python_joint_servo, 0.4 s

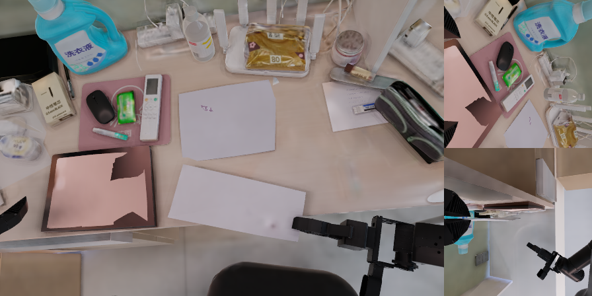R joints -8 -70 56 -117 62 -23 -34, 225 -53 56, 18 98 2, 1 -2 100, 2. L joints 25 36 74 -123 4 49 -96, 272 543 207, 71 -38 -59, -50 -87 -4, 94. Camera 150 5 882, 29 14 -95, 5 -99 -13
right.servo_j([-0.144, -1.220, 0.977, -2.050, 1.083, -0.399, -0.586])
right.gripper.move(0.002)
left.servo_j([0.432, 0.623, 1.284, -2.155, 0.062, 0.859, -1.669])
left.gripper.move(0.094)

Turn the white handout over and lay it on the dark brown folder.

right.servo_j([0.041, -1.053, 0.738, -2.207, 0.812, -0.263, -0.465])
right.gripper.move(0.000)
